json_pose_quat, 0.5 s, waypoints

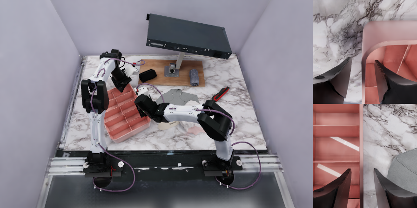R 302 103 69, 69 37 -62, 49 -87 2, 40. L 448 244 62, 5 -26 -97, -87 -48 8, 40. Camera -167 40 936, 49 -1 -87, -2 -100 0
{"right": {"position": [0.302, 0.103, 0.069], "rotation": [0.102, -0.869, -0.230, -0.425], "gripper": 0.040}, "left": {"position": [0.448, 0.244, 0.062], "rotation": [0.098, 0.855, -0.502, 0.087], "gripper": 0.040}}

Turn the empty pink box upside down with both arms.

{"right": {"gripper": 0.035}, "left": {"position": [0.448, 0.244, 0.058], "rotation": [0.101, 0.856, -0.501, 0.083], "gripper": 0.035}}
